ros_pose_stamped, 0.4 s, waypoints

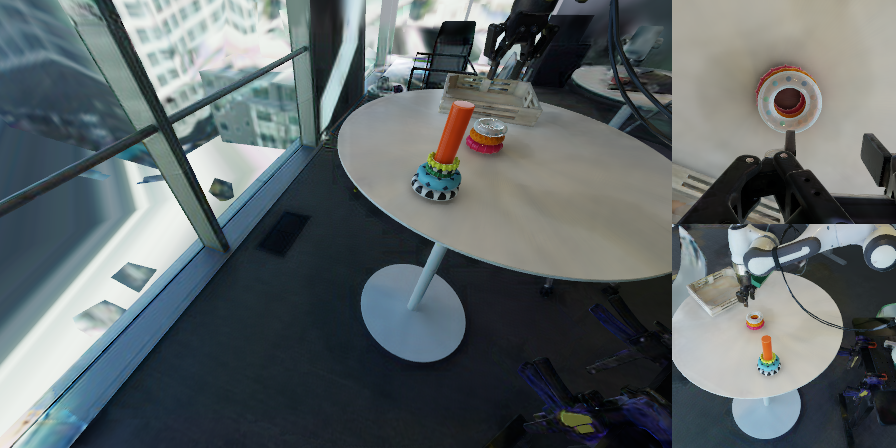R 719 -229 191, 0 0 -100, 48 88 0, 54. Camera 356 454 378, 59 -37 -72, -52 -85 1
pose: {position: {x: 0.7185, y: -0.2287, z: 0.1906}, orientation: {x: -0.250, y: -0.968, z: 0.000, w: 0.000}}
gripper: {position: 0.0537}

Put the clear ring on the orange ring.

pose: {position: {x: 0.7220, y: -0.2291, z: 0.1879}, orientation: {x: -0.250, y: -0.968, z: -0.001, w: 0.000}}
gripper: {position: 0.0539}
